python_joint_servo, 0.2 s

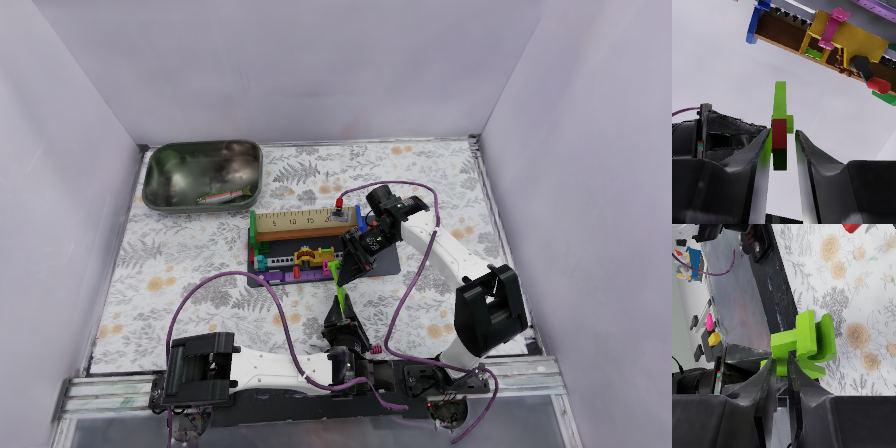R joints 23 97 74 -59 -61 -15, 208 -56 178, -29 83 -48, 55 -27 -79, 11. L joints -91 110 74 -42 -63 78, 162 -59 149, 89 -9 -45, -9 92 -37, 20. Camera -81 -27 966, 48 -3 -88, -4 -100 1
right.servo_j([0.410, 1.689, 1.300, -1.033, -1.073, -0.268])
right.gripper.move(0.011)
left.servo_j([-1.589, 1.927, 1.290, -0.738, -1.091, 1.362])
left.gripper.move(0.020)

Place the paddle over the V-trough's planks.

right.gripper.move(0.000)
left.servo_j([-1.589, 1.927, 1.290, -0.736, -1.092, 1.364])
left.gripper.move(0.000)
